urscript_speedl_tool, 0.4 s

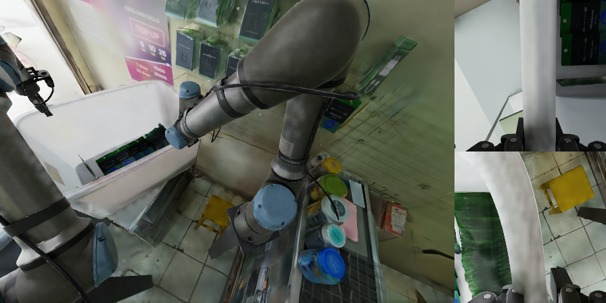R -72 675 524, 0 100 0, 67 0 -74, 26. L -729 668 607, 0 100 0, 68 0 -74, 26. Camera 663, 15 80 59, 98 -19 0

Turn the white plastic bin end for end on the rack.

speedl(in_tool([-0.006, 0.007, 0.001, -0.03, 0.00, 0.03]), a=5) # right
rq_move(255) # right
speedl(in_tool([0.006, -0.002, 0.000, 0.00, 0.00, 0.02]), a=5) # left
rq_move(255) # left
